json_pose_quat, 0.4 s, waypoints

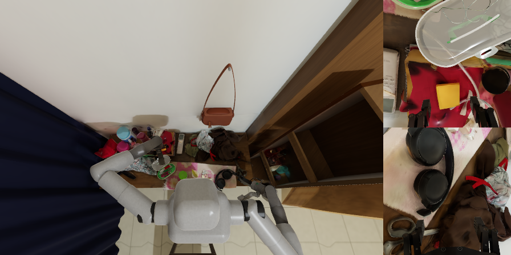R 178 -285 113, 46 54 -71, 47 53 71, 72. L 399 257 115, 11 2 -99, -20 98 0, 56. Camera 79 17 1323, 37 1 -93, -2 -100 -2
{"right": {"position": [0.178, -0.285, 0.113], "rotation": [0.130, 0.324, 0.865, 0.359], "gripper": 0.072}, "left": {"position": [0.399, 0.257, 0.115], "rotation": [0.056, -0.098, 0.994, 0.004], "gripper": 0.056}}

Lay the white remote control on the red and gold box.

{"right": {"rotation": [0.131, 0.324, 0.865, 0.359]}, "left": {"position": [0.481, 0.156, 0.113], "rotation": [0.058, 0.035, 0.998, 0.005], "gripper": 0.057}}
